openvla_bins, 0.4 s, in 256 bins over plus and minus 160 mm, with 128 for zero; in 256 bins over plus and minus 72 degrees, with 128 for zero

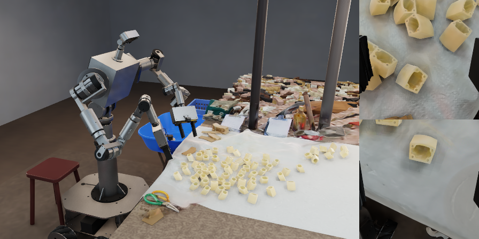R -56 167 1618, 34 87 36, 13 34 -93, 72. L 52 85 1819, 23 93 -29, -90 9 -42, 64. Camera 858, 0 -94 -34

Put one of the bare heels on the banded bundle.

127 129 128 128 128 128 254 107 183 110 115 173 137 212
